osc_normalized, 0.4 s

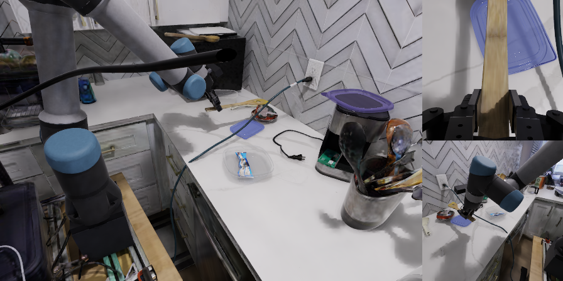R 523 213 137, 49 -5 -87, -8 -100 1, 23. Camera 98 -558 552, 38 74 -56, 89 -45 1

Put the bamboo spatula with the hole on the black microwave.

[0.036, 0.322, 0.605, -0.001, 0.002, 0.192, 1.00]
